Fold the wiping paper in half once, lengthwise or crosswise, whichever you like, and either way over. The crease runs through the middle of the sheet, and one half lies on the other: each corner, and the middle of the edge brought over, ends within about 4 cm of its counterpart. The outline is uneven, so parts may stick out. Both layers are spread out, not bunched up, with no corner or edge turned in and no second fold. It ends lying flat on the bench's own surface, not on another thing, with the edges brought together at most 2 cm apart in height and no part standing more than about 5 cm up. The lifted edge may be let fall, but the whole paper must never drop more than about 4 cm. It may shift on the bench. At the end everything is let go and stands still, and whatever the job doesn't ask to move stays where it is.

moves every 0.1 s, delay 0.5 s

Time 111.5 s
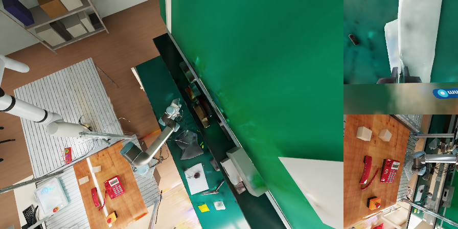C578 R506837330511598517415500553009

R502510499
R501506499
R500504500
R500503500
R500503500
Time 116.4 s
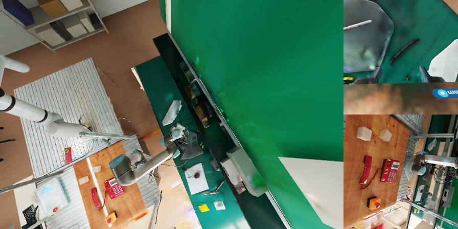C578 R513821274508599512416500554069

hold
hold
hold
hold
hold
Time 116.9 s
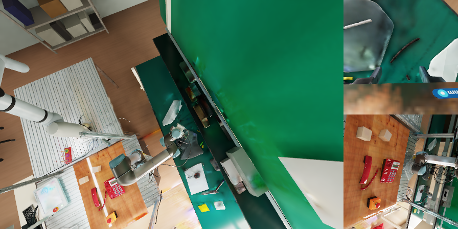C578 R514821274508599512416500554069

hold
hold
hold
hold
hold
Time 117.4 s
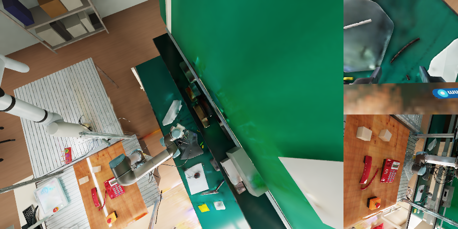C578 R514821274508599512416500554069

done
